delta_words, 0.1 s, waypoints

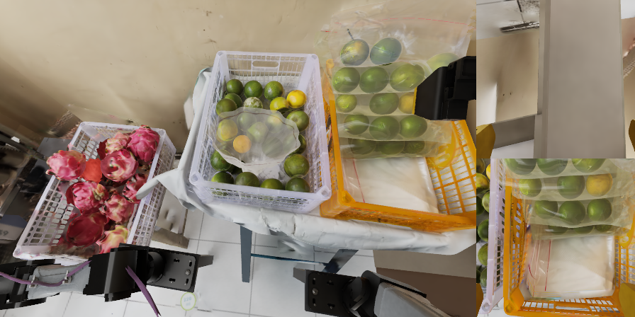R 289 248 184, 4 88 47, 100 1 -10, 93. L -658 887 68, -8 49 87, -99 -15 0, 92. Camera 1238, -6 91 41, 100 7 0

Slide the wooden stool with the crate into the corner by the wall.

R right 0 L left 11 up 7 away 3 tipaway 2 tipleft 4 open 1
